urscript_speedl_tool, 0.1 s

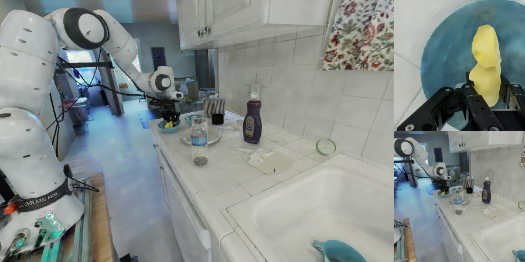R -183 348 959, -1 100 0, -87 -1 49, 33. Camera 376, -3 38 92, 100 7 0

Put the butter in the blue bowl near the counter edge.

speedl(in_tool([-0.001, 0.003, -0.002, 0.00, 0.00, 0.00]), a=5)
rq_move(160)
